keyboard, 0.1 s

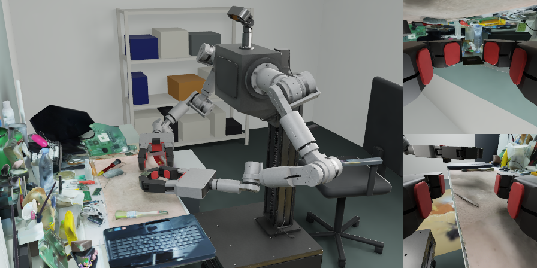R -211 802 1779, 8 12 -99, -100 2 -8, 106. L -236 753 1545, -95 5 32, -32 -6 -95, 6. Base. Camera 850, 0 34 94, 100 0 0

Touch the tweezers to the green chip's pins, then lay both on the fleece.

R> a1 x1 L> x6
